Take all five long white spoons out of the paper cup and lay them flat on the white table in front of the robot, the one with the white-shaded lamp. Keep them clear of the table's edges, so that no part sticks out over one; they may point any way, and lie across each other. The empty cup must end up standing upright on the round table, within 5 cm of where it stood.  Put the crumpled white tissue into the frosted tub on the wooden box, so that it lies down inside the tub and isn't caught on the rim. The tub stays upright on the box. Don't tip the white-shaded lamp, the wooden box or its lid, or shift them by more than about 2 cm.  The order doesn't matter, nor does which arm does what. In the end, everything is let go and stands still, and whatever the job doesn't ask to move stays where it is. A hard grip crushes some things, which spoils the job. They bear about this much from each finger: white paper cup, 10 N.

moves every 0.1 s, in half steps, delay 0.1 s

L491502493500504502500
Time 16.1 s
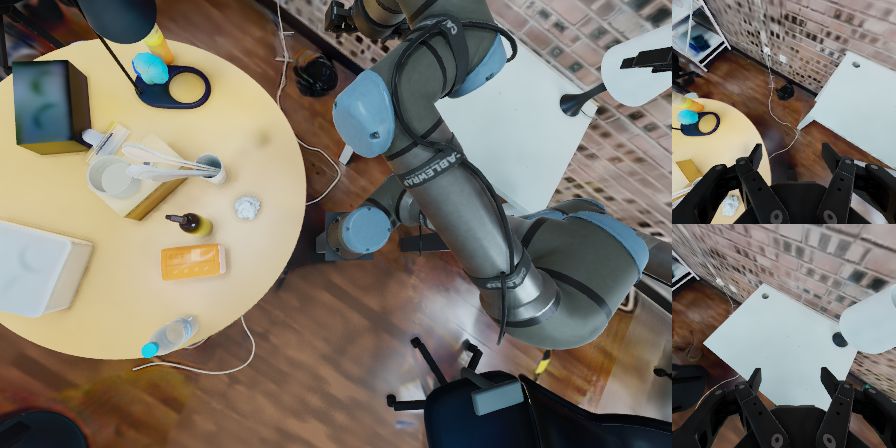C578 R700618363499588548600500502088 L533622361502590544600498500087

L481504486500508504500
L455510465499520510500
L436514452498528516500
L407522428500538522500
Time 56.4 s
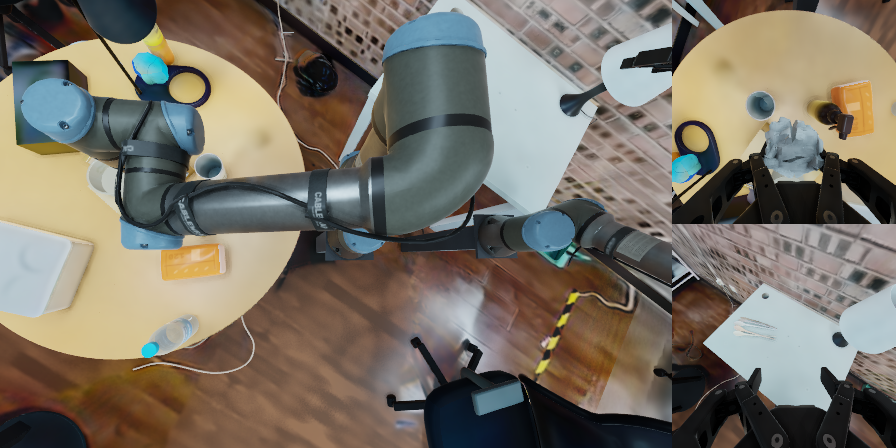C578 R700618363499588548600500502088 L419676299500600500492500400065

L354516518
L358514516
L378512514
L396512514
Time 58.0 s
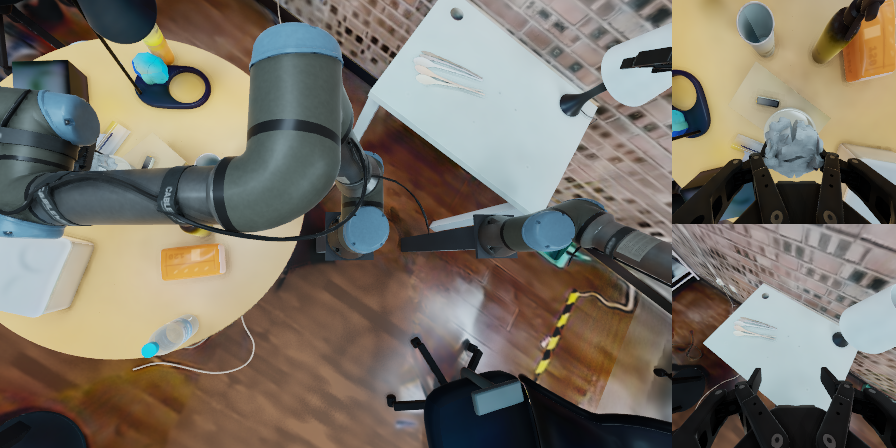C578 R700618363499588548600500502088 L382682303500600500492500400065

L498562502
L500550502
L500526500500500500522
L500512500500500500522
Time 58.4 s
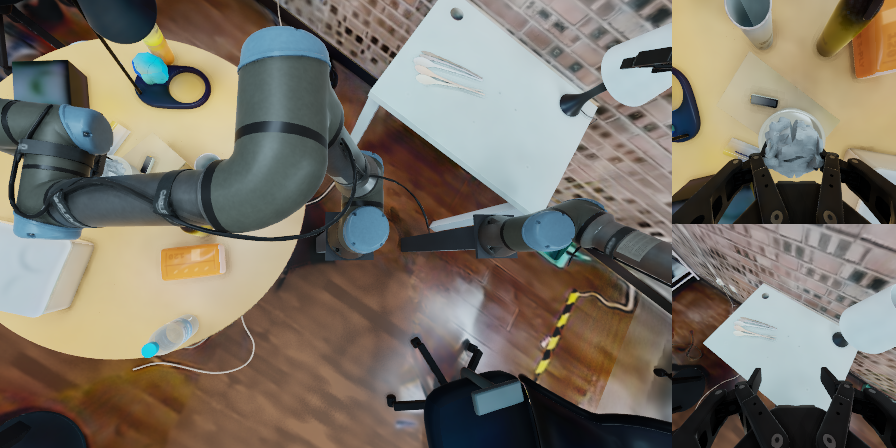C578 R700618363499588548600500502088 L381692304500600500492500400065

L500502500500500500522
L502500500500500500510
L502500500
L500500500
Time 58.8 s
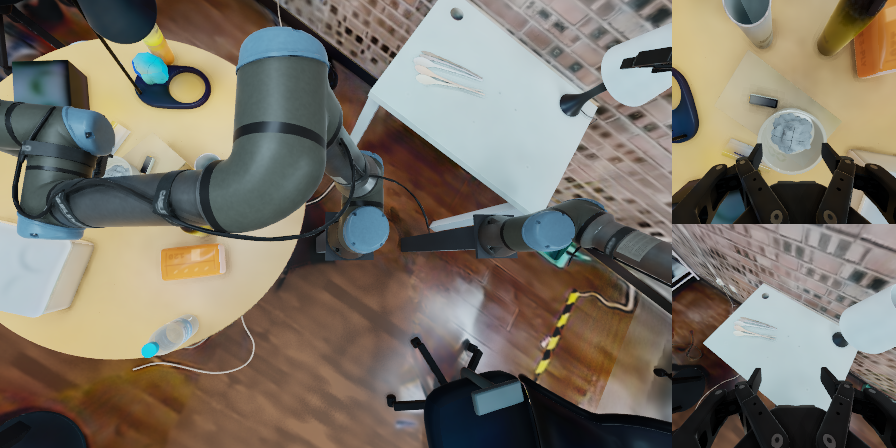C578 R700618363499588548600500502088 L382693304500600500492500400087

L498498500
hold
hold
hold
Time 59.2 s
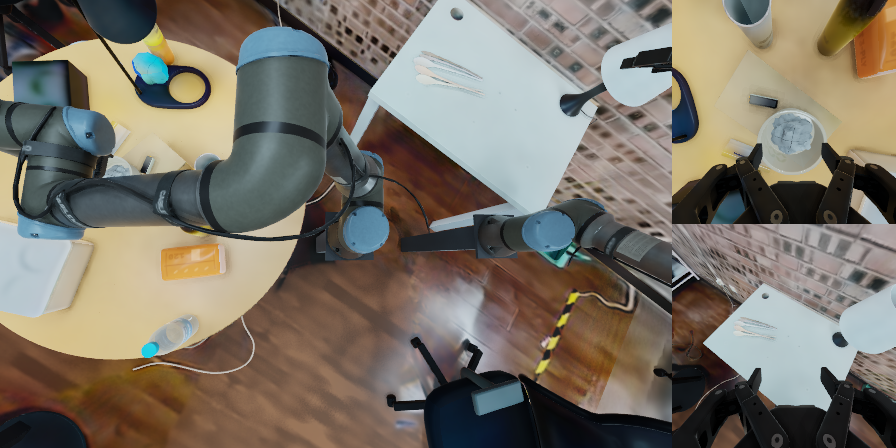C578 R700618363499588548600500502088 L382693304500600500492500400087

hold
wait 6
L502490500
L502480500
L500450500
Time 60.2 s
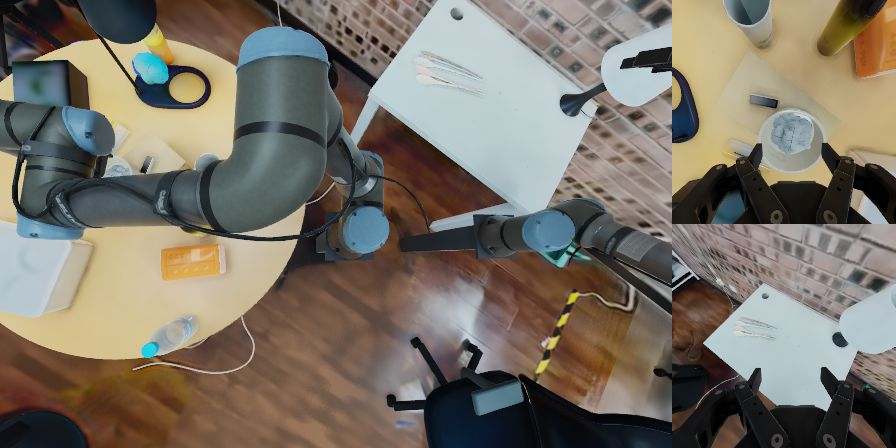C578 R700618363499588548600500502088 L382691304500600500492500400087

L500428500
L500396500
L502382500
L500386500
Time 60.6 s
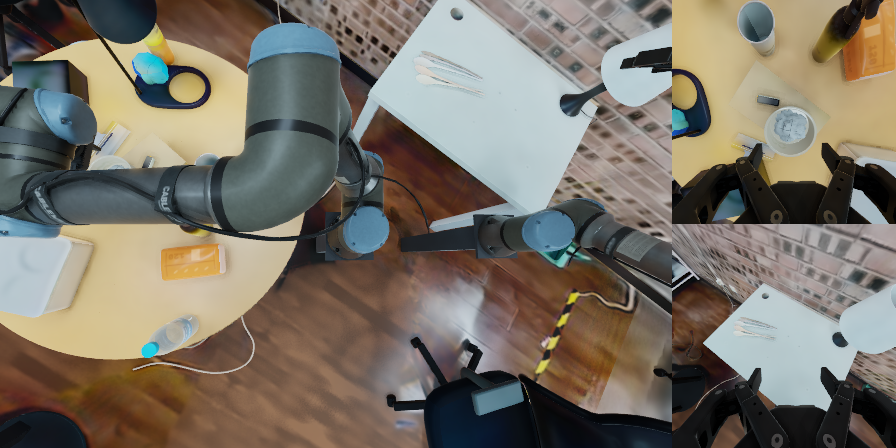C578 R700618363499588548600500502088 L382678304500600500492500400087

L500402500
L500436500
L500456500
L500482500
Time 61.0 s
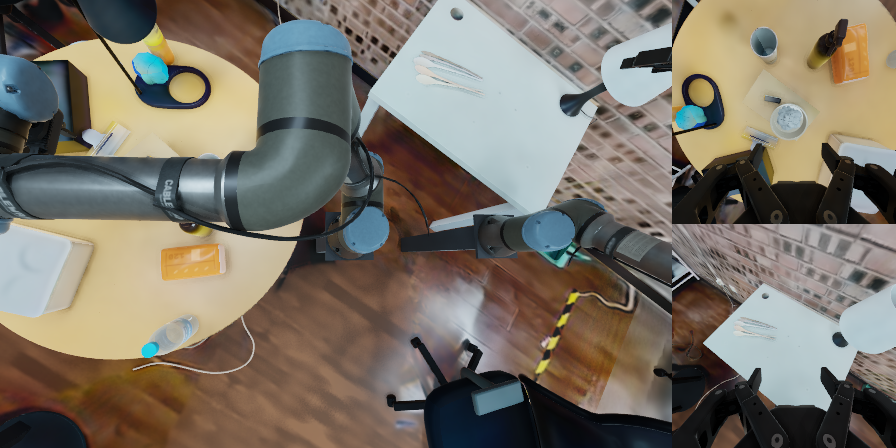C578 R700618363499588548600500502088 L381662304500600500492500400087

L500490500
hold
hold
hold
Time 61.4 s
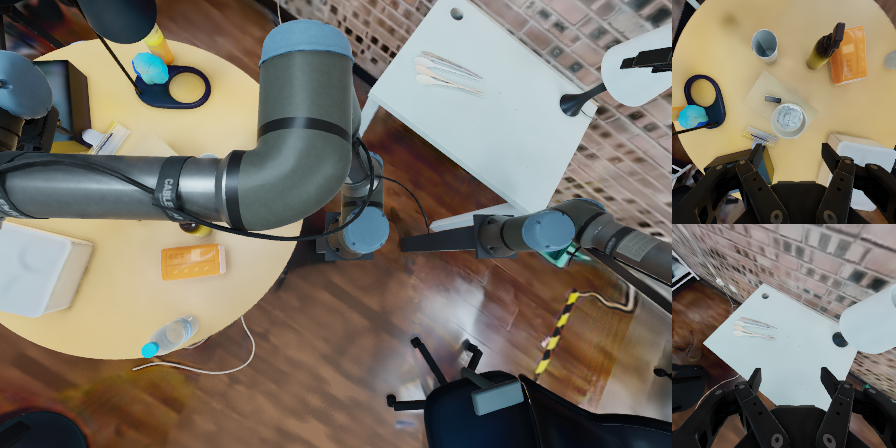C578 R700618363499588548600500502088 L381660304500600500492500400087

hold
hold
hold
hold
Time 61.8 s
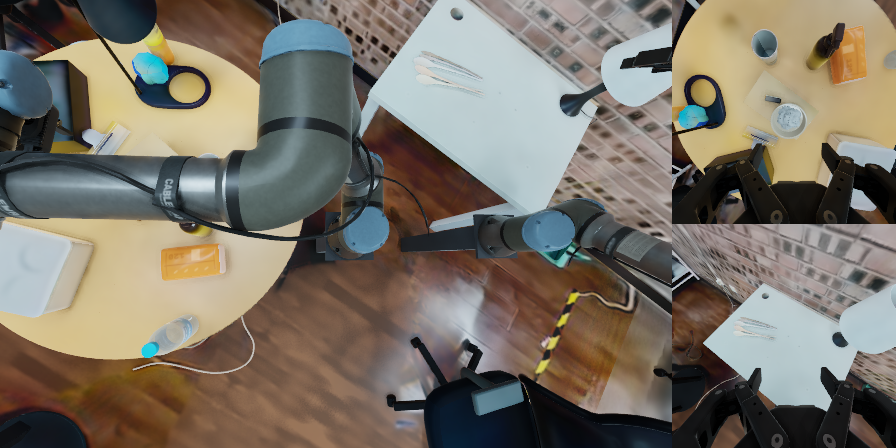C578 R700618363499588548600500502088 L381660304500600500492500400087

hold
hold
hold
hold
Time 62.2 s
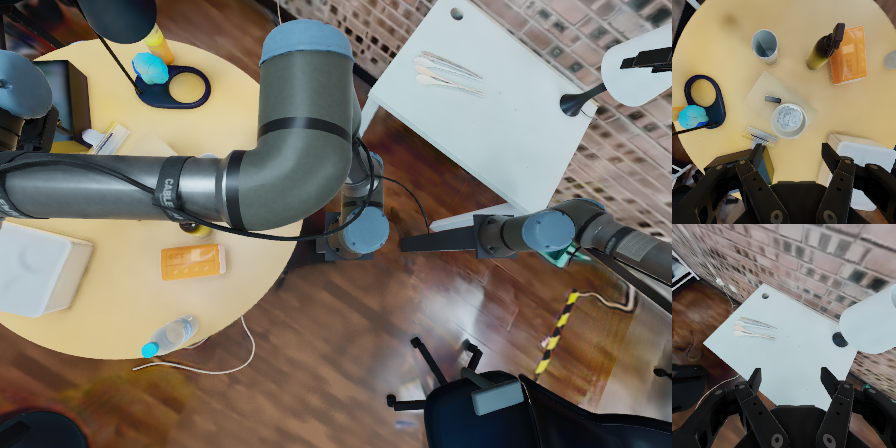C578 R700618363499588548600500502088 L381660304500600500492500400087

hold
hold
